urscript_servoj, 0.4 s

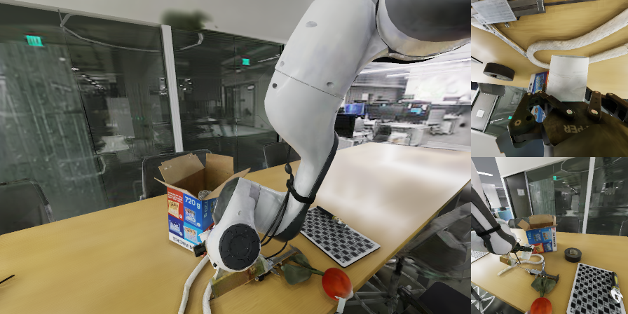R joints 35 32 -1 -123 -116 144 140, 560 292 90, 77 -11 -63, 3 99 -13, 83. Camera 65 431 531, 88 -38 -29, -41 -91 -3
servoj([0.6173, 0.5529, -0.0180, -2.1445, -2.0195, 2.5106, 2.4424])
rq_move(13)

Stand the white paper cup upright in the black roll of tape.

servoj([0.5800, 0.5195, -0.0527, -2.1967, -2.0385, 2.4248, 2.5504])
rq_move(14)
